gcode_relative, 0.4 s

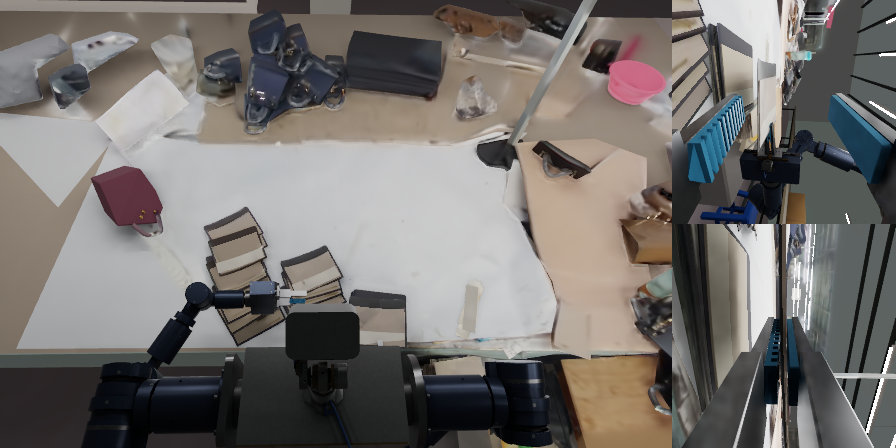R 235 -175 80, 100 7 0, 0 1 100, 4. L 367 71 145, 7 -99 -11, 1 -11 99, 52. Camera -144 -6 1350, 55 -2 -84, -1 -100 2

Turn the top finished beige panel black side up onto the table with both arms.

T1 G91 G1 X45.2 Y20.0 Z41.1 A0.2 B-0.1 C12.0 S0.0
T2 G91 G1 X-30.2 Y-59.3 Z-6.8 A0.1 B-0.4 C4.7 S50.5
